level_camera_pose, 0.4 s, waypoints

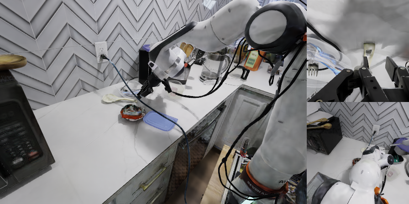R -53 454 753, -61 79 -5, 4 -3 -100, 34. Camera 504, 4 55 84, 100 -7 0
R487613438439579495504497400034

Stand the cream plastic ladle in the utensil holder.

R483618439439579498503500400033
